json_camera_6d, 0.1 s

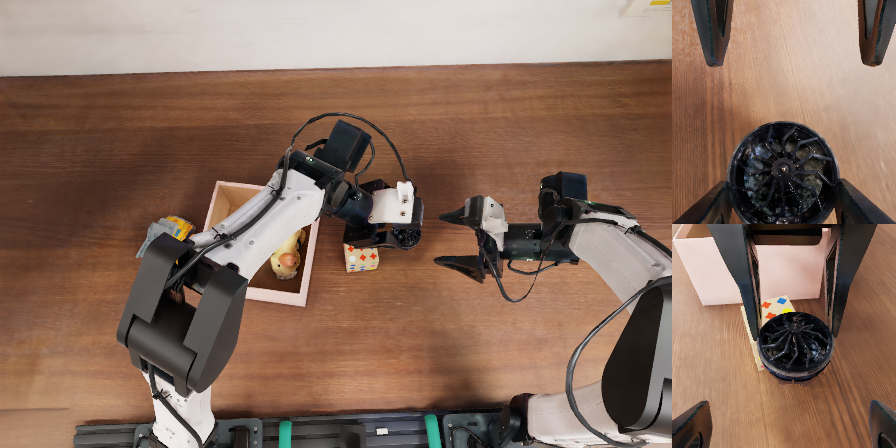R 177 25 707, -89 -1 46, 21 -90 38, 73. L 103 13 728, 72 37 59, -17 92 -36, 50. Camera 788, 0 -37 -93
{"right": {"position": [0.177, 0.025, 0.707], "rotation": [-0.416, -0.430, -0.801, 0.207, -0.903, 0.377], "gripper": 0.073}, "left": {"position": [0.103, 0.013, 0.728], "rotation": [0.676, -0.159, -0.719, -0.172, 0.915, -0.364], "gripper": 0.050}}

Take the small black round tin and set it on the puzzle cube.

{"right": {"position": [0.177, 0.026, 0.707], "rotation": [-0.416, -0.430, -0.801, 0.207, -0.903, 0.377], "gripper": 0.072}, "left": {"position": [0.113, 0.015, 0.724], "rotation": [0.641, -0.161, -0.751, -0.207, 0.905, -0.371], "gripper": 0.045}}
